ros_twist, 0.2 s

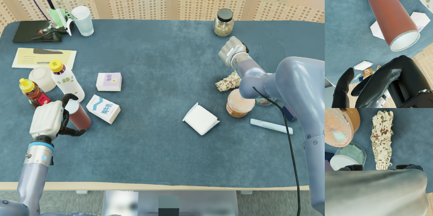R 580 -223 107, 4 -39 -92, 82 54 -19, 64, tips -16 84 130, -24 138 143, -35 75 101, -46 77 80, -64 76 77. L 323 284 172, 44 -59 -68, 90 32 31, 90, tips 5 71 142, 14 151 145, 28 73 101, 37 82 77, 52 86 66. Camera 16 -3 872, 44 5 -90, 6 -100 -2

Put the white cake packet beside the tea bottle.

right_twist: {linear: {x: 0.000, y: 0.000, z: 0.000}, angular: {x: 0.00, y: 0.00, z: 0.00}}
right_gripper: {position: 0.070}
right_thumb: {thumb_x: 0.000, thumb_y: 0.000, thumb_z: 0.000}
right_index: {index_x: 0.000, index_y: 0.000, index_z: 0.000}
right_middle: {middle_x: 0.000, middle_y: 0.000, middle_z: 0.000}
right_ring: {ring_x: 0.000, ring_y: 0.000, ring_z: 0.000}
right_little: {little_x: 0.000, little_y: 0.000, little_z: 0.000}
left_twist: {linear: {x: 0.008, y: -0.075, z: 0.000}, angular: {x: 0.11, y: 0.03, z: -0.22}}
left_gripper: {position: 0.096}
left_thumb: {thumb_x: 0.000, thumb_y: 0.000, thumb_z: 0.000}
left_index: {index_x: 0.000, index_y: 0.000, index_z: 0.000}
left_middle: {middle_x: 0.000, middle_y: 0.000, middle_z: 0.000}
left_ring: {ring_x: 0.000, ring_y: 0.000, ring_z: 0.000}
left_little: {little_x: 0.000, little_y: 0.000, little_z: 0.000}
